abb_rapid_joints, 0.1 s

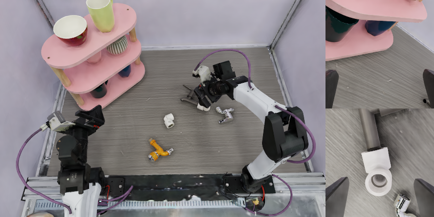R joints 17 95 67 -30 -16 -26, 363 -154 100, 41 43 -80, 74 -67 2, 67. L joints 5 8 23 -17 -3 -38, 224 308 239, 99 13 -3, 12 -79 61, 87. Camera -159 18 955, 48 2 -88, -1 -100 -3
T_ROB_R: MoveAbsJ [17.4,94.6,67.4,-29.7,-15.9,-26.2], vmax, fine, tool0;
T_ROB_R: g_MoveTo 66.5;
T_ROB_L: MoveAbsJ [4.6,8.3,23.1,-16.6,-3.1,-37.8], vmax, fine, tool0;
T_ROB_L: g_MoveTo 86.8;

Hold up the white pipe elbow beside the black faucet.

T_ROB_R: MoveAbsJ [16.7,100.5,73.3,-35.4,-23.3,-37.1], vmax, fine, tool0;
T_ROB_R: g_MoveTo 65.8;
